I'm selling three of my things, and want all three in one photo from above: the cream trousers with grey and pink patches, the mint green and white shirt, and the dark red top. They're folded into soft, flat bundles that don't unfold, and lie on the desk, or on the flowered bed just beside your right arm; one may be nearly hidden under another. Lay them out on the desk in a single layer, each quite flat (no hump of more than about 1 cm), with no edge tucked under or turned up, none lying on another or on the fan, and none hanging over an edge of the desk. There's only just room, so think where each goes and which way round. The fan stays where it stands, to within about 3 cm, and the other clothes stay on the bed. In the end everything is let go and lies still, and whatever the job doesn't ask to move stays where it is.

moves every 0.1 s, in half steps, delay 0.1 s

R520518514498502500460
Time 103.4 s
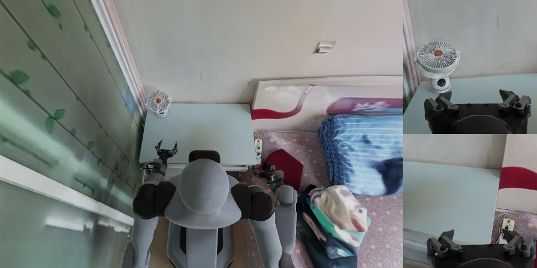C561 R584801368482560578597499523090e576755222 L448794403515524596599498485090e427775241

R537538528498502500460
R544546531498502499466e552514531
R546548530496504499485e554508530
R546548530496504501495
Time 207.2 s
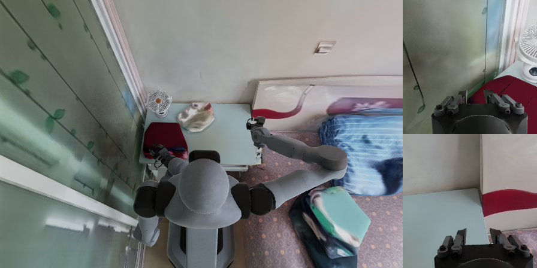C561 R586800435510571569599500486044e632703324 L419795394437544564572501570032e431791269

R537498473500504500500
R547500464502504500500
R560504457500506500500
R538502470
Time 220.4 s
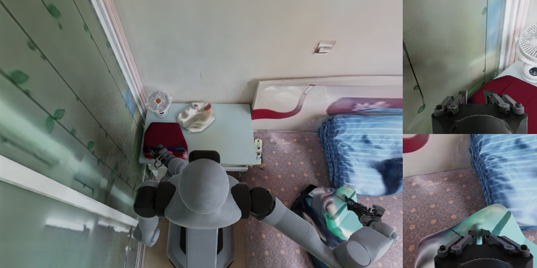C561 R708811317514572568598501479010e622716242 L419795394437544564572501570032e431791269

R518432481507502496492
R514432480508500498492
R514432480508500498492
R517432475510502498492e485494481
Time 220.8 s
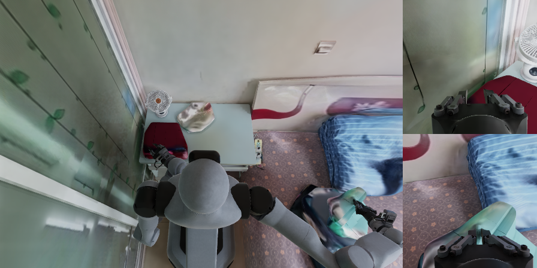C561 R711799310515570570598501478010e619712238 L419795394437544564572501570032e431791269

R517432475510502498492e485496481
R517428475509502496492
R513428478509502496492
R509426477511502495492
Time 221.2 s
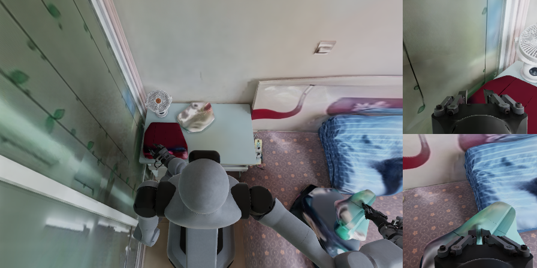C561 R713787303517567572597501476010e616709235 L419795394437544564572501570032e431791269

R508424482511500495492
R506420482511500495492
R505418485513502495492e481498480
R498418484513502495492e473500473
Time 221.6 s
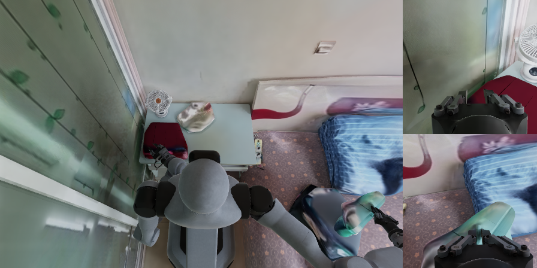C561 R713776298518564575597501476010e613706232 L419795394437544564572501570032e431791269

R490418492513500495492
R476416504511500495492
R463412509513500495492
R458410514513500495492e448498461
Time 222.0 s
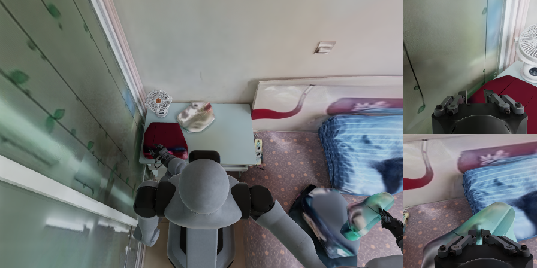C561 R710761295521559578596501474010e607705226 L419795394437544564572501570032e431791269

R456412514511500495492e450506462
R474440519511498495492
R492470516507498496492
R499486513
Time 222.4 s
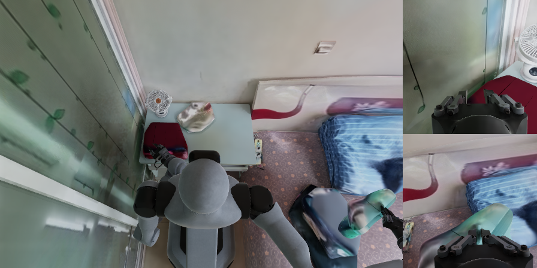C561 R703750295522555580596501473010e598704220 L419795394437544564572501570032e431791269

R502486510
R502486508
R502486508
R501488506
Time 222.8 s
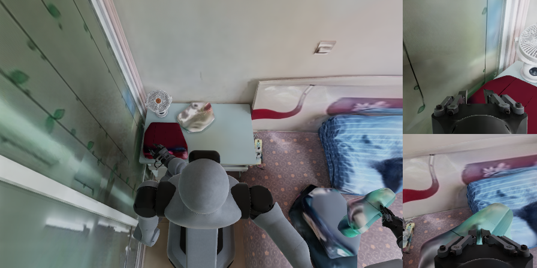C561 R703750296522555581596501473010e598704220 L419795394437544564572501570032e431791269

R501492504
R500496502
hold
hold
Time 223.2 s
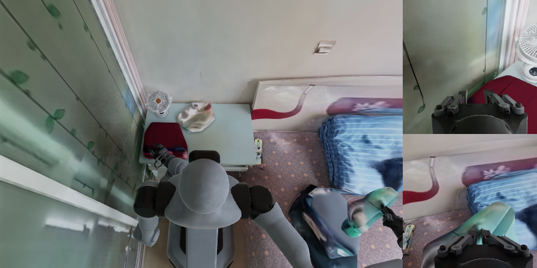C561 R703749296522554581596501473010e598704220 L419795394437544564572501570032e431791269

hold
hold
hold
hold
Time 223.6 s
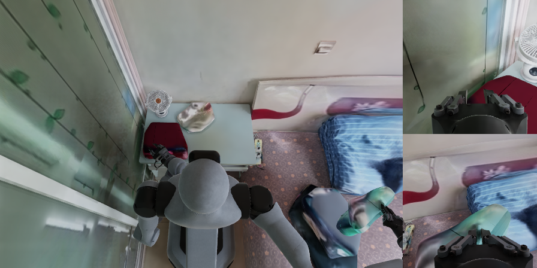C561 R703749296522553582596501473010e598704220 L419795394437544564572501570032e431791269

hold
hold
hold
hold
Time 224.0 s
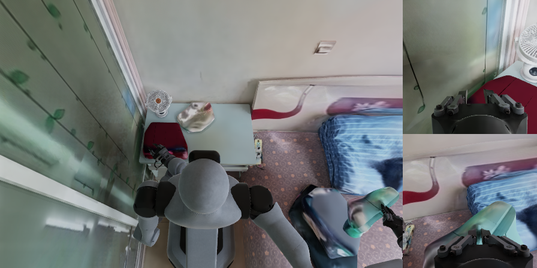C561 R703749296522553582596501473010e598704220 L419795394437544564572501570032e431791269

hold
hold
hold
hold
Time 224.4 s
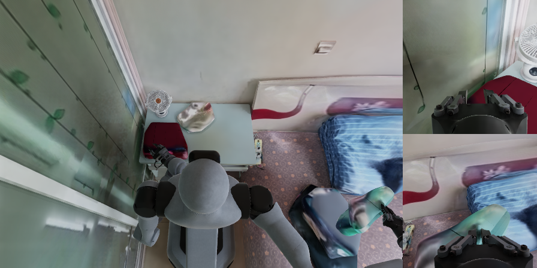C561 R703749296522553582596501473010e598704220 L419795394437544564572501570032e431791269

hold
hold
hold
hold
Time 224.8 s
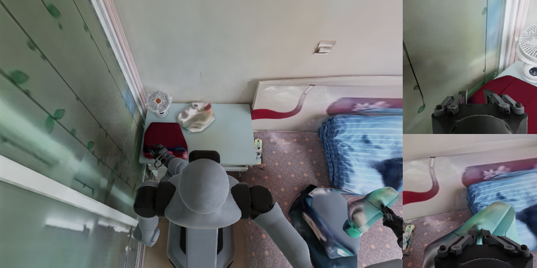C561 R703749296522553582596501473010e598704220 L419795394437544564572501570032e431791269

hold
hold
hold
hold
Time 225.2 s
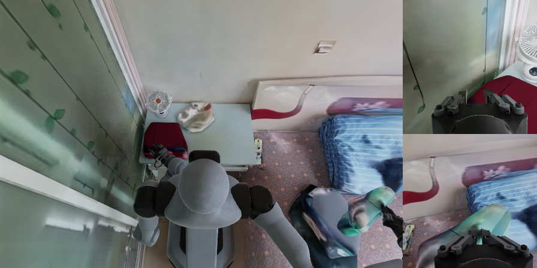C561 R703749296522553582596501473010e598704220 L419795394437544564572501570032e431791269

hold
hold
hold
hold
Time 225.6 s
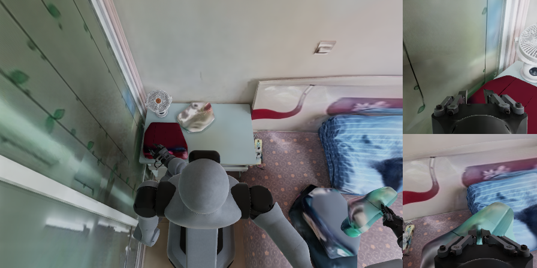C561 R703749296522553582596501473010e598704220 L419795394437544564572501570032e431791269

hold
hold
hold
hold
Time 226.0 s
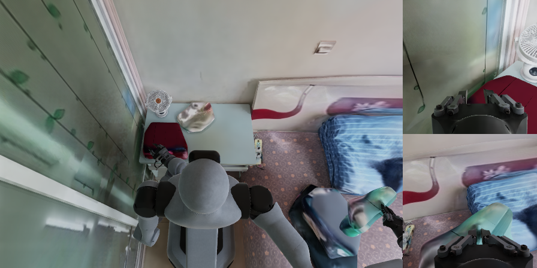C561 R703749296522553582596501473010e598704220 L419795394437544564572501570032e431791269

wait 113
R494500510
R488500517500498500492
R476498530500496500492
R472498537500496500492
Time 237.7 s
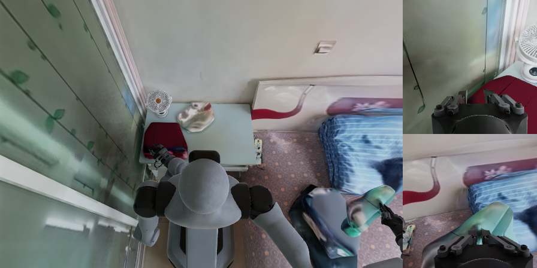C561 R701749299522554582597501474009e597705219 L419795394437544564572501570032e431791269

R462498550500494500492e490522492
R456498558500492500492e490528492
R453496562502492500492
R453498562500492500492
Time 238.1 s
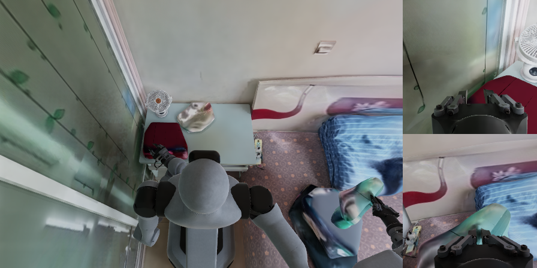C561 R694749308518554582597501478009e596707218 L419795394437544564572501570032e431791269

R459498553500492500492
R459496553500492500492
R457498555500494500492e498520499
R451498561502492500492e498520499
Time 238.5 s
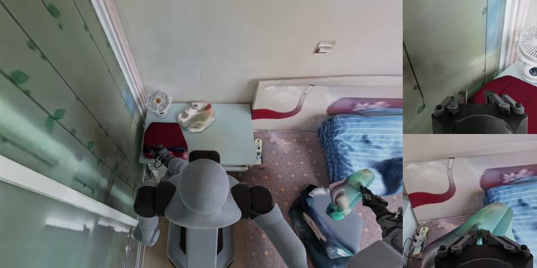C561 R685749321514554583598501483009e595709217 L419795394437544564572501570032e431791269

R451498563502492500492
R453498560500492500492
R453498560500492500492
R451498563500492500492
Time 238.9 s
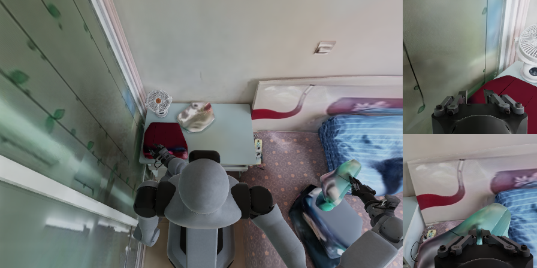C561 R676748332510554584599501487009e595711218 L419795394437544564572501570032e431791269

R451498563500492500492
R451498563500492500492
R451498561500492500492e512482507
R448498559502492500492e512478507
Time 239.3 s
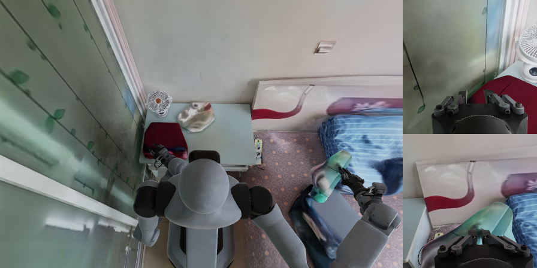C561 R667748345506553584600501492009e598711219 L419795394437544564572501570032e431791269

R447504556500492498492
R447504554498492500492
R445504556498490500492
R447500556500492500492
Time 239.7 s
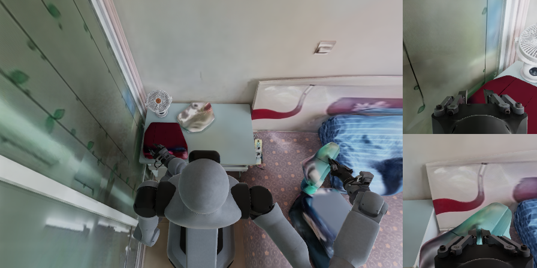C561 R657748355502554584600501497009e600709221 L419795394437544564572501570032e431791269

R447500554502492500492e517486512
R444500552502490500492e520480514
R445506548498492500492
R446504550498492500492
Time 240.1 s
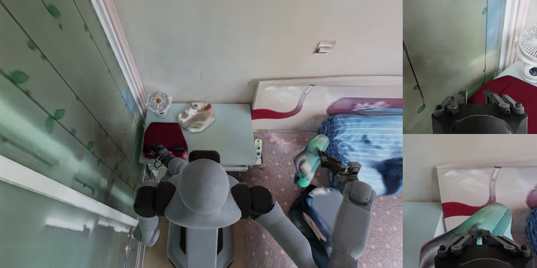C561 R648748365498553585600501501009e604708223 L419795394437544564572501570032e431791269

R442502551500490500492
R444500548502492500492
R444502548500492500492e523490521
R442504549500490500492e529486526
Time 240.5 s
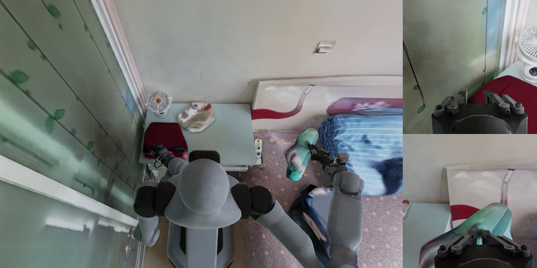C561 R636749376493553584600501507009e610708228 L419795394437544564572501570032e431791269

R445504546500492498492
R445502546500494500492
R442502549500492500492
R450502542500492500492
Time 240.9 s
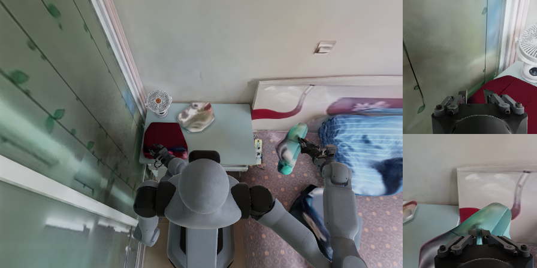C561 R625749385490554584599501512009e615707234 L419795394437544564572501570032e431791269

R450504542500494500492
R447504545500496500492e531494538
R451502538500494500492e526492533
R453506536500494498492
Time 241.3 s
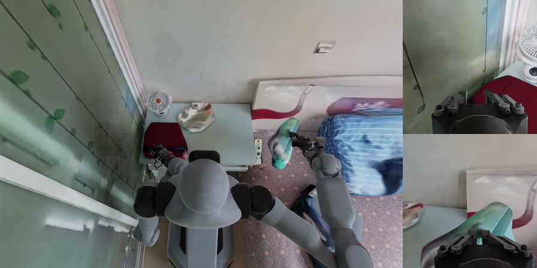C561 R615750394486554583599501515009e621707241 L419795394437544564572501570032e431791269

R448510541501496498492
R450512532
R451520528500496500492
R447530529
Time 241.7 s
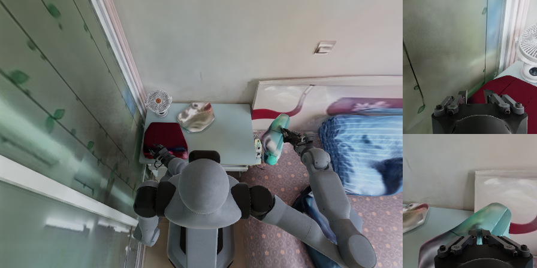C561 R608752400486554583599500516009e626707248 L419795394437544564572501570032e431791269

R446530523
R445532521498496500492
R442532526
R446530523
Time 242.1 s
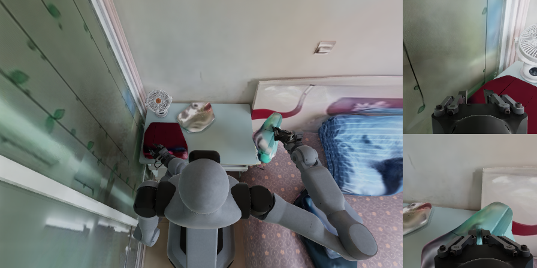C561 R597759406485554583598500517009e631708257 L419795394437544564572501570032e431791269

R443526522496496501492
R438526527
R442522524498496499492
R443524522
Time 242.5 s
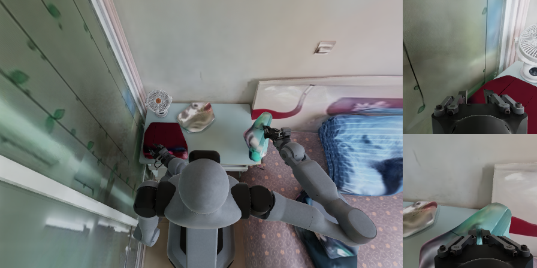C561 R586764411484556581598501519009e635708269 L419795394437544564572501570032e431791269

R442526526498496499492e516512570
R442526524496496499492
R448530524
R446536525498498499492
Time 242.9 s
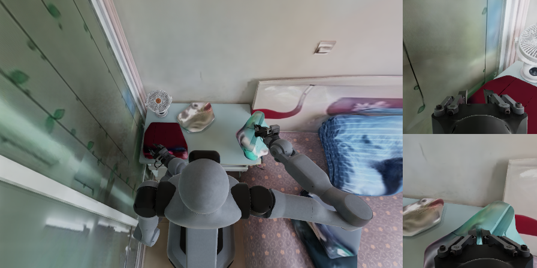C561 R575769417483557580598500520009e638710283 L419795394437544564572501570032e431791269

R448542523494498499492
R450542524494498499492
R450546524
R448546523496500499492
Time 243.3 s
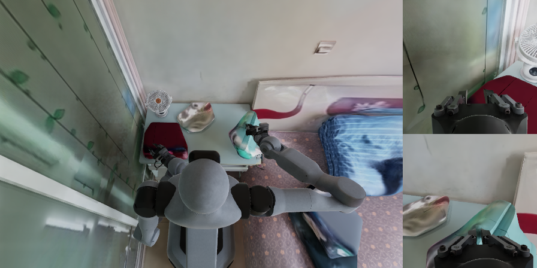C561 R564777422483560578598501521009e638710299 L419795394437544564572501570032e431791269

R450548522493500497492
R450548524495498497492
R452550524496500499492e479492587
R456554521494500499492e475490586
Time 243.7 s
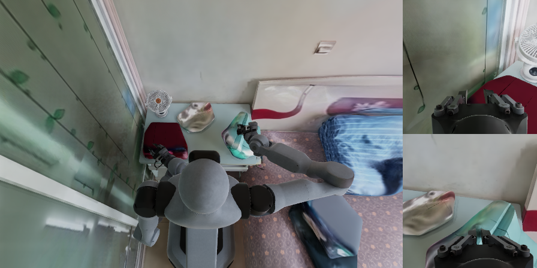C561 R553787426483563576598502520009e635712316 L419795394437544564572501570032e431791269

R460554522495498497492
R462552523495500497492
R459556520495500497492
R459556520495500497492
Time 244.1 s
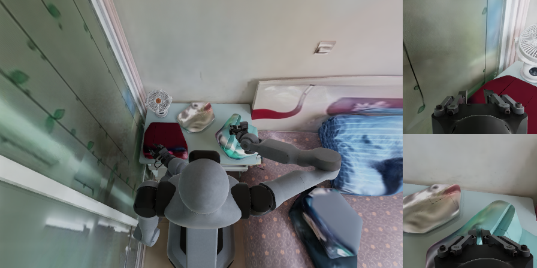C561 R546796430483565574598501521009e630712331 L419795394437544564572501570032e431791269

R461558519495500497492e457500572
R463560519495500497492e455496570
R465562518495498497492
R473552517495500497492
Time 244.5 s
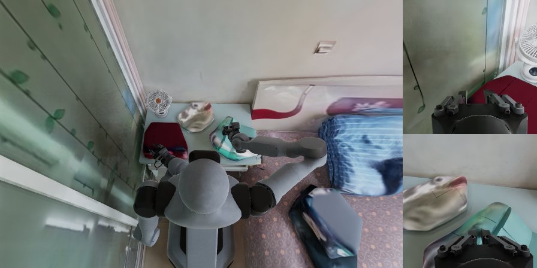C561 R537807434484568572598501521009e621714345 L419795394437544564572501570032e431791269

R475550514495500497492
R477544514496500499492e459496545
R480536511e461488542
R486528511499498496492
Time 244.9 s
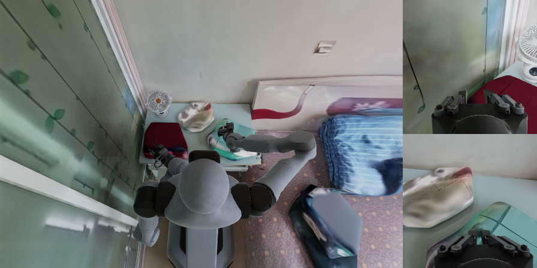C561 R531817437485570569598502520009e614716354 L419795394437544564572501570032e431791269

R491520506
R489514505
R487512505e478490522
R485510506e474484522
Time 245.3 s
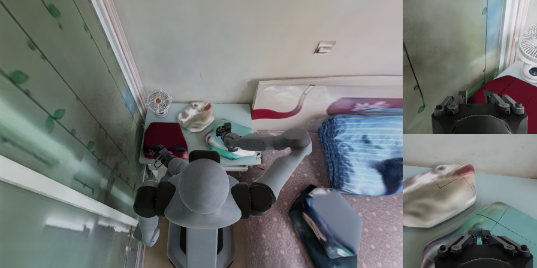C561 R528820439485571569598501520009e609715358 L419795394437544564572501570032e431791269

R489506507
R491506504
R491506504
R491508504
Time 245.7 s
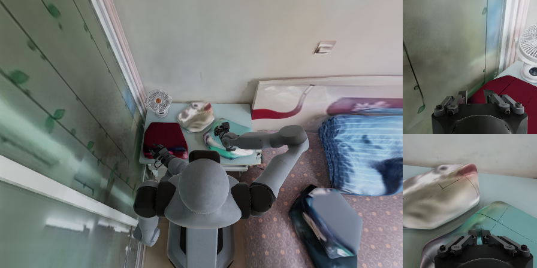C561 R526821440485571569598501521009e606714361 L419795394437544564572501570032e431791269

R491508504e481488515
R494504501e485486514
hold
hold
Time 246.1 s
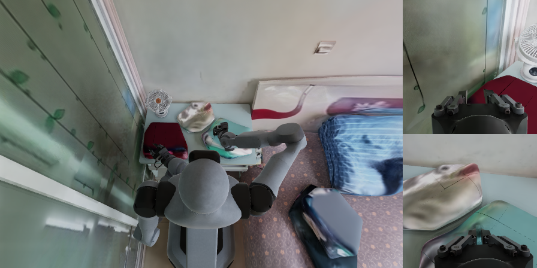C561 R525821441485571569598501520009e604713363 L419795394437544564572501570032e431791269

hold
hold
R500508500
R500514500
R500512500500500500524
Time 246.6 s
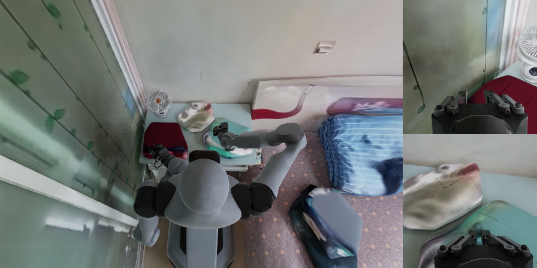C561 R525822441485571569598501521009e604713363 L419795394437544564572501570032e431791269

R500506500500500500524
R501502498498500500519
R503504497498500499506
R504504499
